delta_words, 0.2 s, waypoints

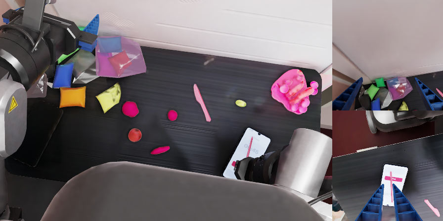R 198 865 32, -4 100 0, -95 -4 32, 16. L -182 651 327, 24 60 76, 95 0 -30, 101. Camera 941, 0 98 21, 100 0 0

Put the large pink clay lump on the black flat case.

R right 44 up 32 away 26 cw 8 open 1
